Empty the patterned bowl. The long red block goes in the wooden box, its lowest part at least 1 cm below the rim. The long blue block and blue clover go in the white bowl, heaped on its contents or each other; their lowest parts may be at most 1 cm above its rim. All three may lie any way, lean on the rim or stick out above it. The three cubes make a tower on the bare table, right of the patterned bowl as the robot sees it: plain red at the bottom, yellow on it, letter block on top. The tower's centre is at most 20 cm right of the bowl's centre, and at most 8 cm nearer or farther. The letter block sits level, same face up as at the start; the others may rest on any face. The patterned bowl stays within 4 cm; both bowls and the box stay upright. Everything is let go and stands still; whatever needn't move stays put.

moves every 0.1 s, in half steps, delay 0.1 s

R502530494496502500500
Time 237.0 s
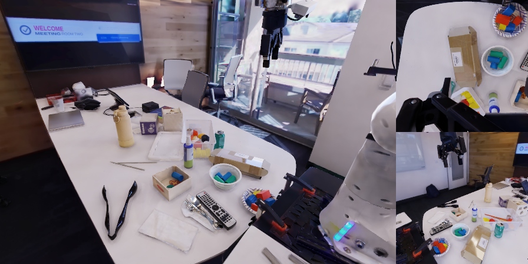C527 R565523428515598513444519420088e621451319

R506558490494504502500
R508584486490506504500
R506598486490508506500
R504602486490510508500
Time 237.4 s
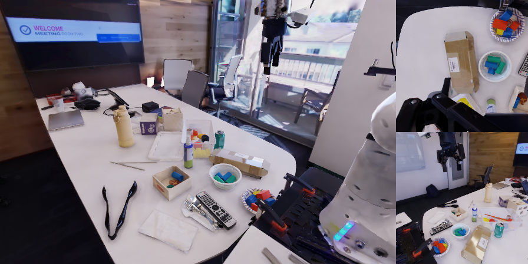C527 R566530426516598509443517419088e621451320

R500574492494508508500
R500572492494508508500
R500574492494510508500
R502586490492510508500
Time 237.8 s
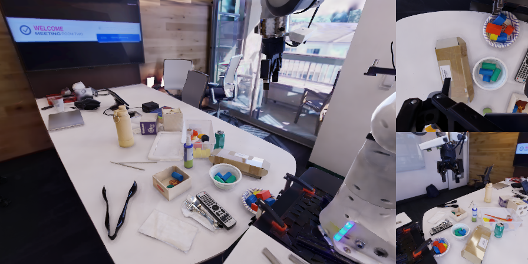C527 R567543424515599503441512420088e620450322

R500568494494510506500
R502574494494510506500
R502578494494510508500
R502590492492510508500
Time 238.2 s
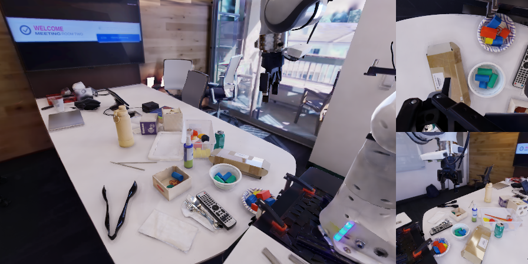C527 R568554422514599499439508421088e618449325

R502570496494510506500
R502574494494510506488
R502578494494510506488
R504588492492510508491
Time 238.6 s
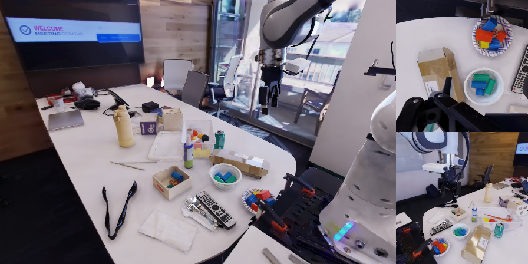C527 R569565420513599494436503423081e615448329

R504570496494508506500
R504574496494508506500
R504578496492508506500
R504590492492508508500
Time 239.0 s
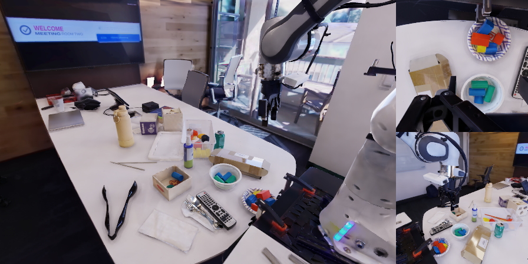C527 R570576417511599489433499426076e612448335

R504572496494506506500
R506576496492504506500
R504580496492506506500
R506592494492506508500
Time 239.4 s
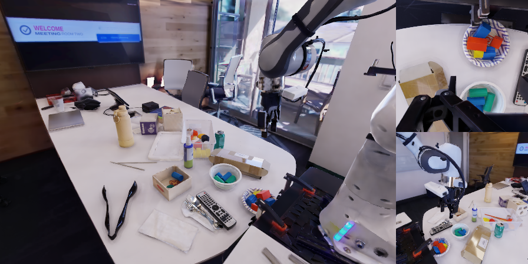C527 R571587415509598484430495428076e607448342

R504574498494504506500
R506578496494504504500
R504582496492504504500
R504592494492506506500
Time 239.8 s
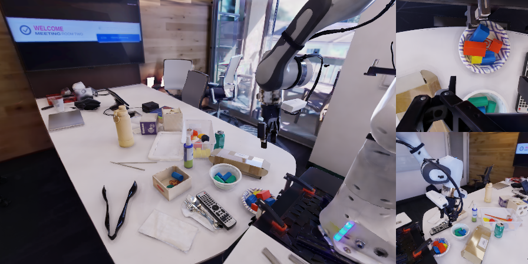C527 R572599413507598479428490431076e600449351

R506574498494504504500
R508578500494504504500
R508582500494504504500
R506586502494504506500
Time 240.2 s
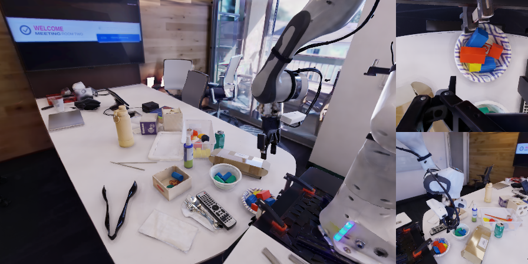C527 R573610410505596474427486434076e593453360

R504574508496504504500
R504570510496502502500
R502562512496502502500
R498554512496502504500
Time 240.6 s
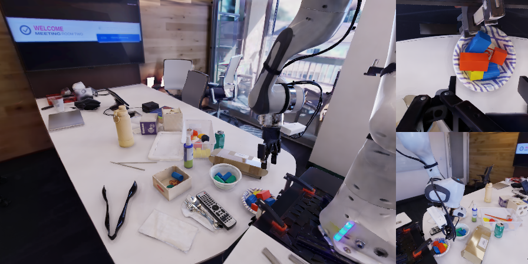C527 R575620408503595470425482436076e587457368

R498548512
R498542514498502504500
R498534514
R498530514
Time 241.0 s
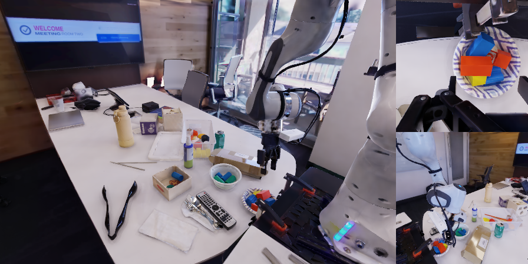C527 R575626407502594467425480437076e584461374

R496528514502502504500
R496526514
R496526514500502504500
R496520514
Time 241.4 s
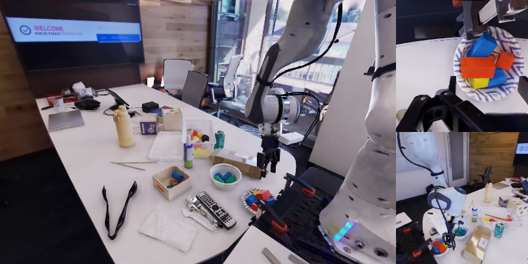C527 R576629406502594466424479438076e582463377

R496514516
R496510516
R494506514
R494506514
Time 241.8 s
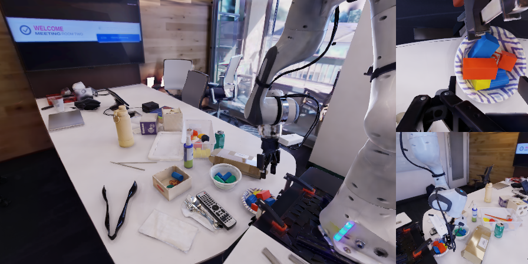C527 R576631407502594465424479439076e582465379

R494504514
R496504512
R500504508
R500504504
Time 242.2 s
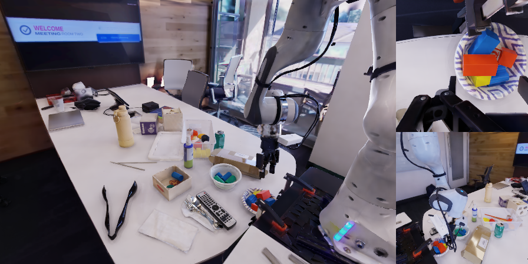C527 R575631408500594466424478439076e582465380

hold
hold
hold
hold
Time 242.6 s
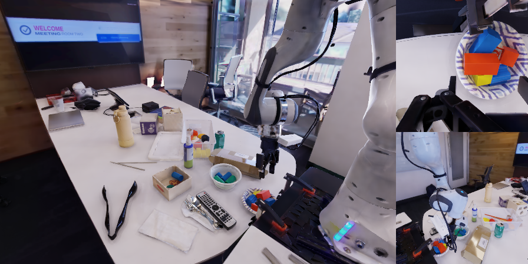C527 R575632408500594466424478438076e582466380

hold
R496518492
R492536484
R493554476
R499566472
R503572472
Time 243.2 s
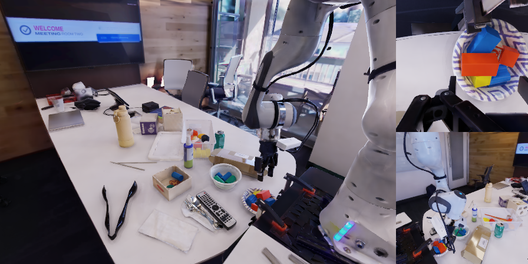C527 R574636406500594467424478439076e581468383

R505572476
R502560484
R502548490
R500534496
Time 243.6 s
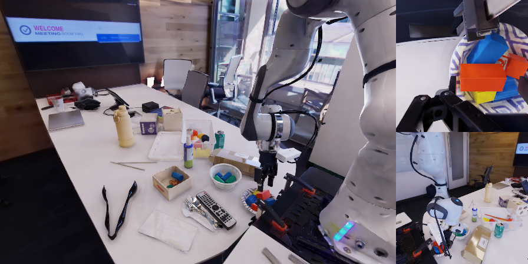C527 R574645402501594467424479438076e578475389

R500524498
R500514500
R500508498
R500504500
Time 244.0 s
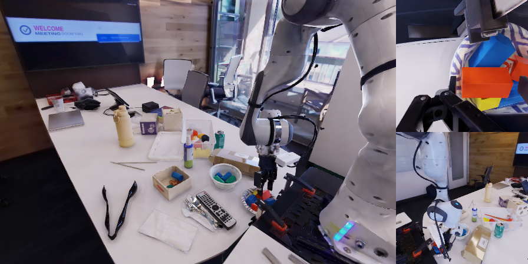C527 R574649401501594466424478439076e578479392

hold
hold
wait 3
R502500500500502500460
R500500498500502500460
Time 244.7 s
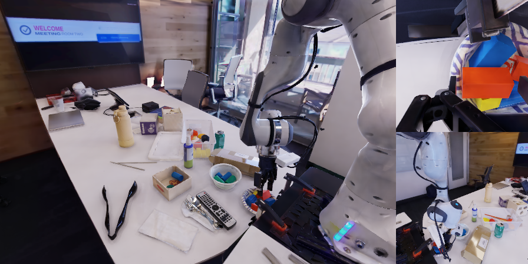C527 R574650401500594466424478439075e578479393

R500500498500500500460
R500500498500500500460
R500500498500500500460
R500500498500500500460
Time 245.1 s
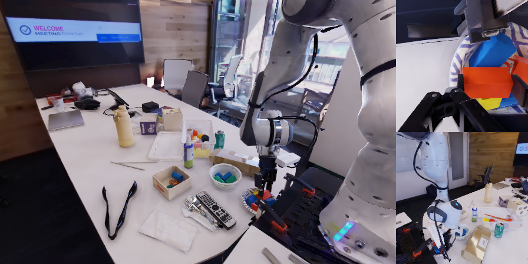C527 R574650401500594466424478439059e578479393

R500500498500500500460
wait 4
R500470500502502500490
R500440500
R486400504508516498490
R472362503512528496490
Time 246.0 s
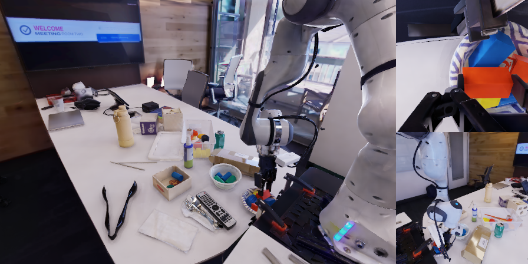C527 R574648402500595468424479439059e578477391

R444376503512534494490
R420402496512534496490
R406434494510532496490
R432462488504524496490
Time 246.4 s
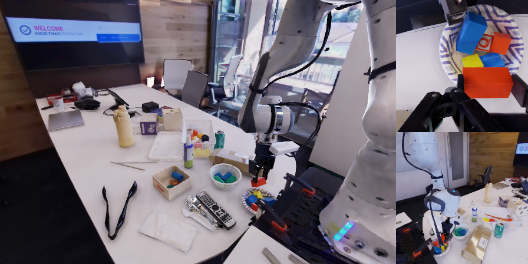C527 R566635406497597476415485449059e579467380

R432478494504522496490
R428486504506524496490
R412488514508528496490
R426490514506522496490
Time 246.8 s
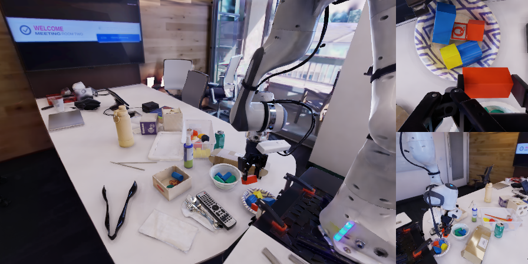C527 R556632406496598480410488458059e575465375

R420494516508522496490
R418498518508524496490
R407502522510526494490
R428504518508522496490
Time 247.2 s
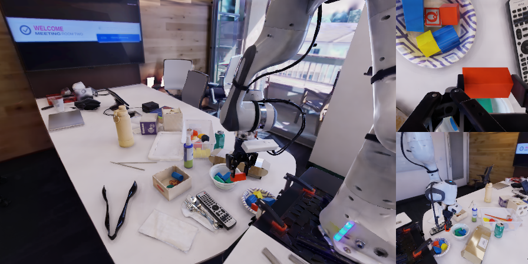C527 R544630408495599484406490467059e571465372

R424504520508522494490
R423504524510524494490
R411504528510526494490
R427504522508520494490
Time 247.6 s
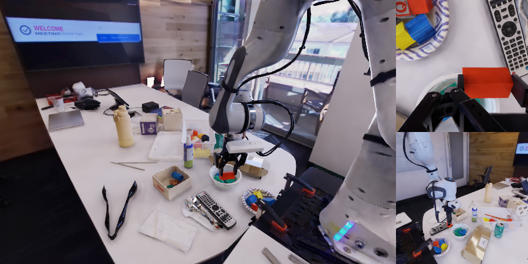C527 R532630410495599489403492476059e565467370

R425504522508520494490
R423504526510522494490
R413502530512526492490
R429502524508520492490
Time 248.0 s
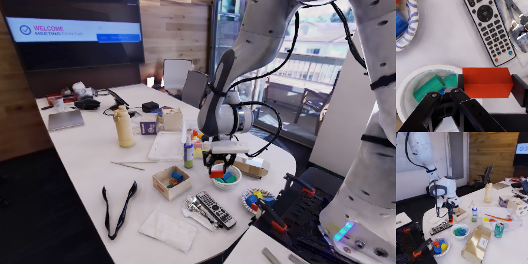C527 R521631412495600494401494487059e559470367

R423502522508520492490
R421502524508520492490
R411502528508522492490
R430500520506518492490
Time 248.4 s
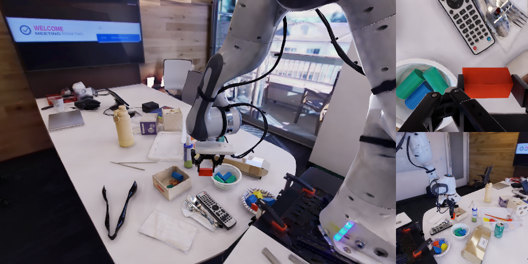C527 R509631415495600501400495497059e552473362

R428502520506518490490
R424500520506520490490
R413500524508524490490
R430498520506518490490
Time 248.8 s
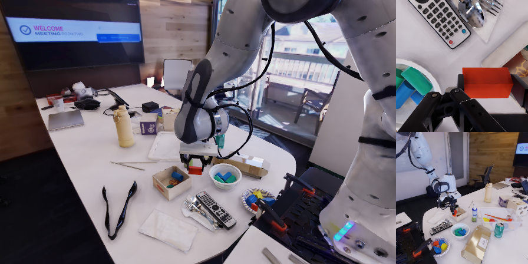C527 R498631417496600505400496507059e546478358

R426502520506520490490
R421506524508522488490
R417506528510524488490
R429506524508518490490
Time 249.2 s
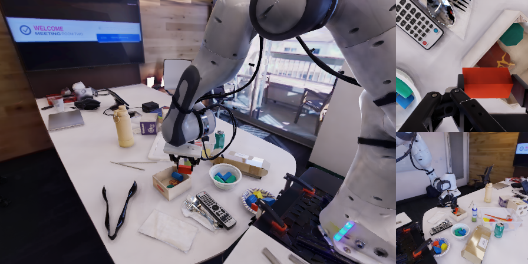C527 R487631419498600509402496517059e540483354

R440514521508516490490
R452520519508516490490
R460520519506514488490
R464516517506512488490
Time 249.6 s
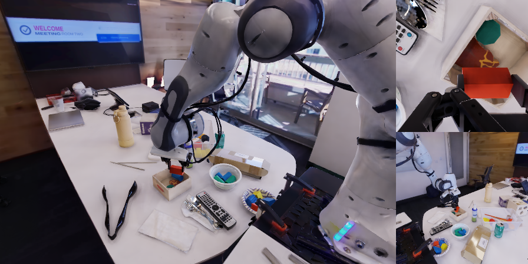C527 R478635421500599512403496525059e535490351

R468512515506510490490
R472506513506508490490
R476502509504508490490
R478498510504508490490
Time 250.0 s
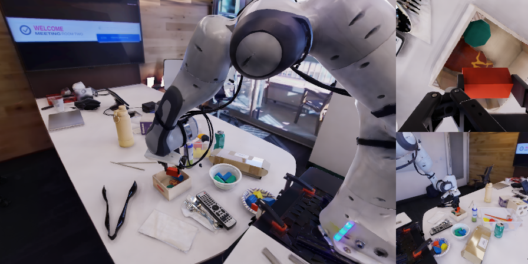C527 R474638423501599514404497529059e532496350

R478496510504508490490
R480496510504506490490
R484494508504504492490
R490492506504504492490
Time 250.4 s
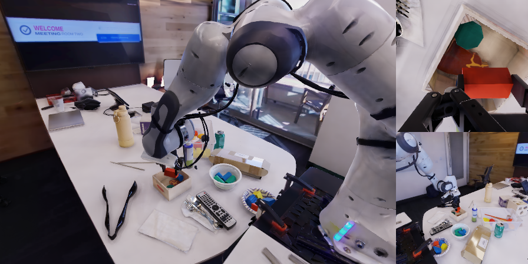C527 R471640423502599515405497532059e530499350

R494488504504502492490
R496486504504502492490
R496484504502502492490
R496484504502502492490
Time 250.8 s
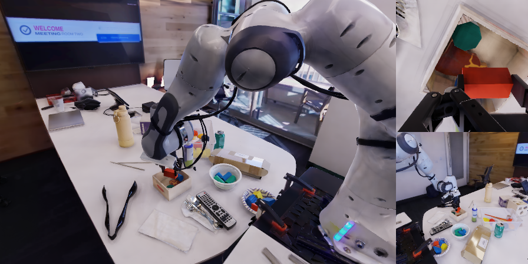C527 R471641424503599515406497533059e530500350

R496486502502502494490
R496490500
hold
hold
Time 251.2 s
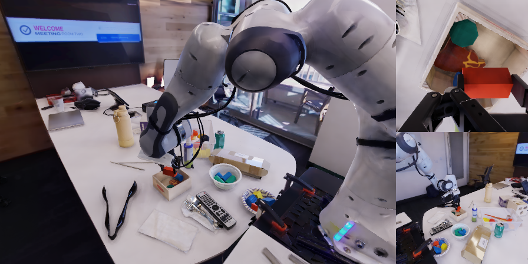C527 R470639424505598517406499533059e530500349

R504502500
R502502502
hold
hold
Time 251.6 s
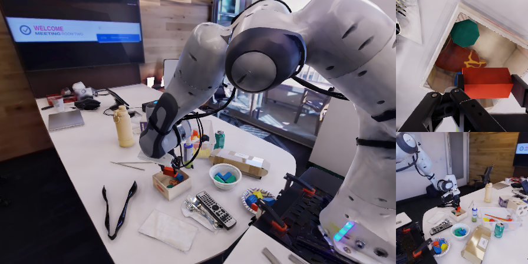C527 R470639424506598517406500534059e529501348

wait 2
R500524498
R500550494
R500568496
R496580496
R490568502
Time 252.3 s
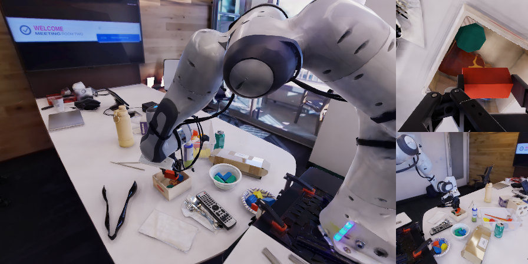C527 R472644423508598516406502533059e528504349

R486552506
R484532506502500506490
R482520506500500508490
R482512504500500508490
